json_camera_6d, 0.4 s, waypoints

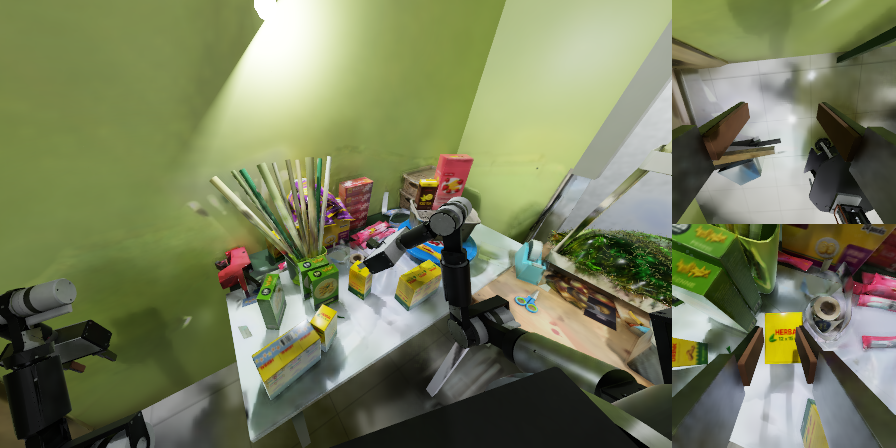R 90 123 682, -48 43 77, 63 -44 64, 29. L -659 381 590, -6 74 67, 91 -23 34, 61. Base. Head -14 34. Camera 643, 0 -82 -57
{"right": {"position": [0.090, 0.123, 0.682], "rotation": [-0.611, -0.789, 0.059, 0.630, -0.441, 0.639], "gripper": 0.029}, "left": {"position": [-0.659, 0.381, 0.590], "rotation": [-0.403, -0.631, 0.663, 0.913, -0.230, 0.336], "gripper": 0.061}, "base": [0.000, 0.000, 0.000], "head": [-0.248, 0.599]}

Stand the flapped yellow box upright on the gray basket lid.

{"right": {"position": [0.090, 0.123, 0.682], "rotation": [-0.612, -0.789, 0.060, 0.630, -0.440, 0.639], "gripper": 0.022}, "left": {"position": [-0.659, 0.381, 0.590], "rotation": [-0.403, -0.631, 0.663, 0.913, -0.230, 0.336], "gripper": 0.061}, "base": [0.000, 0.000, 0.000], "head": [-0.248, 0.597]}
